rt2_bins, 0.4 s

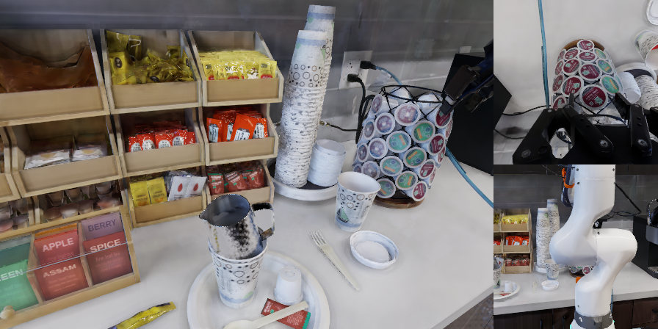R 590 -124 265, 40 -5 -92, 11 99 -1, 65. Camera 251 529 436, 79 -40 -48, -43 -90 4

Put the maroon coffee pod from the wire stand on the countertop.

0 133 127 118 128 128 128 66
